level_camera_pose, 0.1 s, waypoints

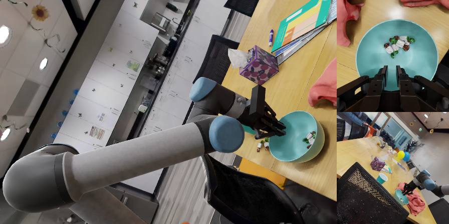R -140 462 560, 1 100 0, -61 1 -80, 16. Camera 568, -40 21 90, 46 89 0
R465616390501600500439501420016

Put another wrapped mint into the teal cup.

R465623390500600500443500418016
